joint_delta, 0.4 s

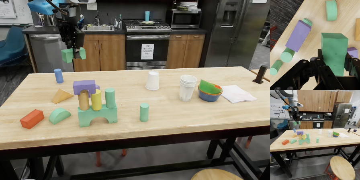R joints -2 3 -20 -101 2 104 17, 543 -203 277, 0 2 -100, 63 77 1, 36. Camera -56 -476 487, 87 7 -50, 9 -100 3

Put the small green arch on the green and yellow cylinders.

R461553463583518464588464
